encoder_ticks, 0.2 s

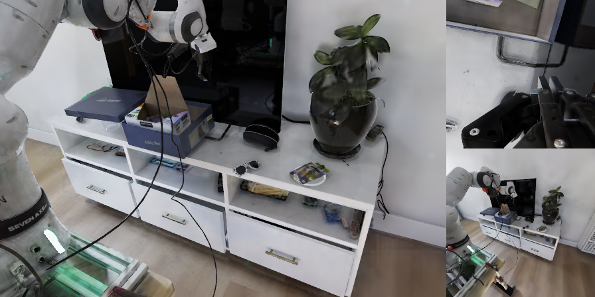R joints -1 49 5 -72 -4 135 83, 814 35 270, 24 4 -97, 95 20 25, 8. Camera -187 -624 700, 72 44 -54, 48 -87 -7
2032,2603,2103,1230,2001,3586,2987,8

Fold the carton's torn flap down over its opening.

2073,2610,2093,1257,1998,3550,3049,4
